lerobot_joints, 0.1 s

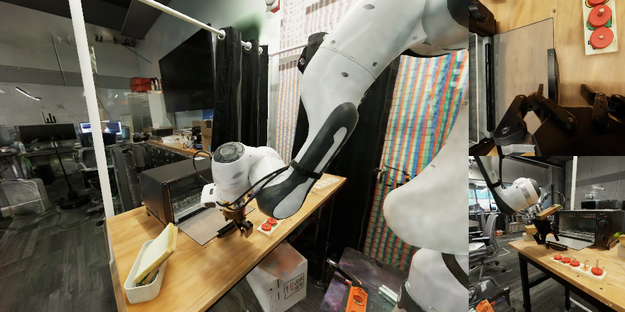R joints -48 -4 69 -147 -44 149 -30, 471 125 40, 34 -32 -89, -94 -4 -34, 70. Camera 91 458 421, 72 -65 -24, -68 -73 -4
{"j1.pos": -47.6, "j2.pos": -3.7, "j3.pos": 69.1, "j4.pos": -146.5, "j5.pos": -43.8, "j6.pos": 149.3, "j7.pos": -29.9, "grip.pos": 86}

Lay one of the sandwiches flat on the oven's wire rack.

{"j1.pos": -35.9, "j2.pos": -17.2, "j3.pos": 57.8, "j4.pos": -146.8, "j5.pos": -24.6, "j6.pos": 148.2, "j7.pos": -46.3, "grip.pos": 86}
